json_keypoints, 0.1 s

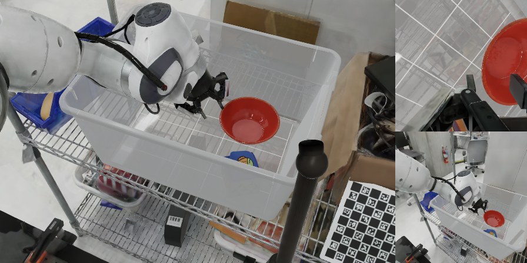R 753 -38 130, 27 -24 -93, 68 -64 36, 45. Camera 158 -296 907, 53 27 -80, 45 -89 0
{"arm": {"points": [720.8, -9.4, 241.6, 730.3, -17.2, 117.8, 775.0, -59.0, 141.2]}}

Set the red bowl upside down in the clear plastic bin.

{"arm": {"points": [725.6, -17.8, 242.6, 734.3, -26.9, 118.9, 776.2, -71.1, 142.3]}}
